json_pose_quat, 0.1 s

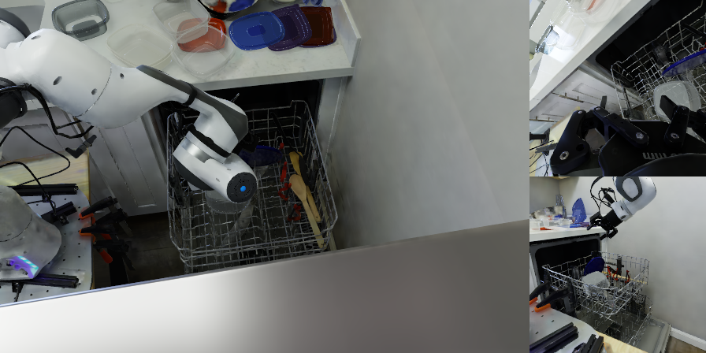R 496 111 -6, -15 80 -57, 75 -28 -60, 88. Camera 481 -606 903, 14 54 -83, 97 -25 0
{"arm": {"position": [0.496, 0.111, -0.006], "rotation": [0.443, -0.791, -0.402, -0.128], "gripper": 0.088}}

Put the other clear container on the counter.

{"arm": {"position": [0.553, 0.086, -0.111], "rotation": [0.470, -0.842, -0.261, -0.052], "gripper": 0.087}}
